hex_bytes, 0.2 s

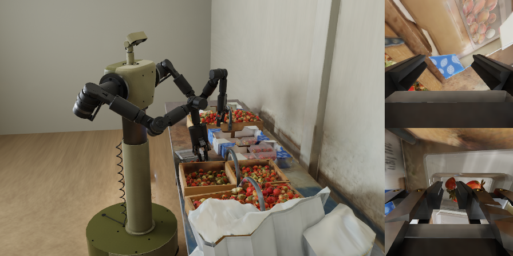R 61 807 1714, 17 98 4, -92 17 -35, 23. L 183 739 2092, -4 100 1, -34 -1 -94, 78. Camera 857, 0 34 94, 100 0 0

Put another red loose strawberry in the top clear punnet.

7FA7FA7F08077FE7F7ADF800800800800800800000
